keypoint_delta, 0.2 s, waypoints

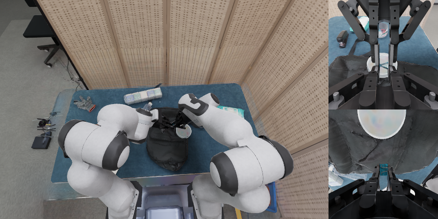R 67 978 474, -57 82 -3, 5 0 -100, 16. L 47 1006 473, 82 57 4, 5 0 -100, 16. Camera 1160, 0 86 51, 100 0 0

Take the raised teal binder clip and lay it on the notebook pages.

R500500500500500490499500510 L500500500499500516501500484
